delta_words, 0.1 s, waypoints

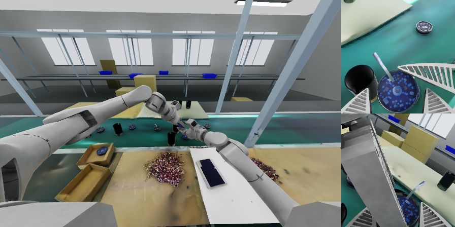R 88 443 590, -42 34 84, 73 -42 53, 62. L 73 432 588, 43 76 49, 75 0 -66, 78. Base. Camera 573, 0 50 87, 100 0 0

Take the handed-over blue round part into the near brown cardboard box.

R up 1 tipleft 1 close 40 L right 4 down 10 away 3 tipaway 0 open 2 B500500500
